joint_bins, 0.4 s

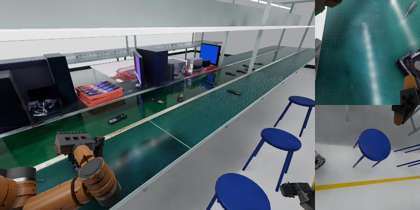R joints 81 -102 59 86 -109 -113 -69, 445 -555 29, 56 -1 -83, 2 100 0, 150, tips -94 -46 167, -184 -207 116, -161 -231 111, -38 -91 42, -19 -109 35. L joints -122 -89 -48 90 -121 114 -55, 590 361 49, -14 9 -99, 28 96 5, 50, tips -93 72 151, -113 135 145, -79 142 150, -37 90 43, -18 109 35. Torso joints 375. Base. Camera 86 0 600, 89 0 -47, 0 -100 -1

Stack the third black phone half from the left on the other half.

128 128 128 128 128 128 128 255 128 128 128 128 128 128 128 128 128 128 128 128 128 128 128 134 123 124 125 135 122 126 81 128 128 128 128 128 128 128 128 128 128 128 128 128 128 128 128 128 128 128
